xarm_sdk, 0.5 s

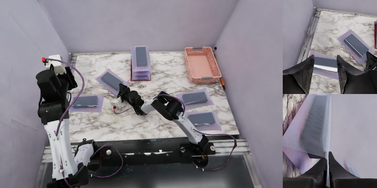R 427 156 54, 67 74 -8, 5 6 100, 3. L 284 363 369, 94 18 -30, 18 -98 0, 41. Camera -148 45 959, 49 -3 -87, -4 -100 1
right.set_servo_cartesian([426.7, 156.4, 53.9, 94.7, 0.2, 137.8])
right.set_gripper_position(25)
left.set_servo_cartesian([284.2, 363.3, 369.0, 179.7, -72.3, 10.9])
left.set_gripper_position(409)

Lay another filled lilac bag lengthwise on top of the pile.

right.set_servo_cartesian([421.9, 159.5, 121.5, 87.6, 0.3, 137.4])
right.set_gripper_position(0)
left.set_servo_cartesian([284.4, 363.3, 369.3, 179.7, -72.3, 10.9])
left.set_gripper_position(420)
